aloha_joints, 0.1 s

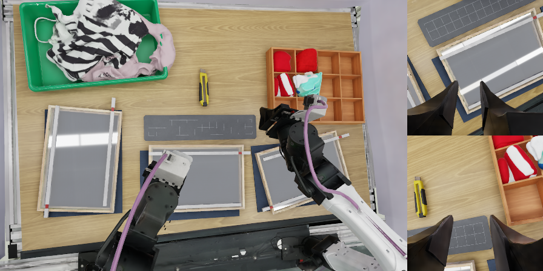R joints 31 93 62 -5 28 32, 419 -130 138, 85 -3 -53, -16 -97 -20, 49. L joints -27 60 57 -41 3 -8, 252 161 192, 60 -36 -71, -39 -91 13, 27. Camera 304 199 864, 7 -18 -98, -2 -98 18
[-0.476, 1.055, 0.995, -0.715, 0.054, -0.133, 0.29, 0.536, 1.622, 1.084, -0.080, 0.483, 0.551, 0.52]

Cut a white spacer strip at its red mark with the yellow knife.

[-0.431, 1.207, 1.130, -0.952, 0.314, 0.359, 0.28, 0.625, 1.855, 1.297, -0.057, 0.571, 0.517, 0.51]
